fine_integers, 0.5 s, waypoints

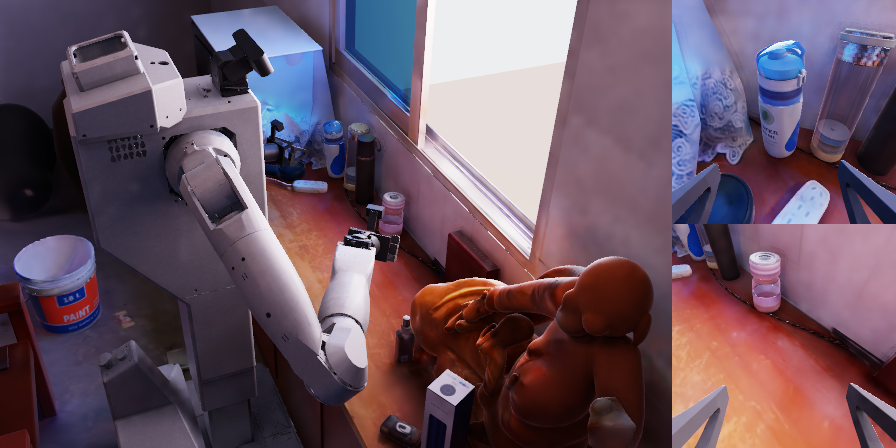R 449 -42 179, 59 65 -47, 74 -67 0, 89. L 436 576 155, 95 24 -18, 26 -96 6, 89. Camera -228 -1433 1293, 31 77 -56, 93 -37 0
44901,-4190,17935,-21815,-9692,-13112,8864,43550,57588,15464,-22995,-3625,-19308,8935

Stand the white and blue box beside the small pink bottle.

36503,-23251,17572,-22087,-9576,-13101,8968,43552,57595,15446,-22988,-3619,-19304,9000
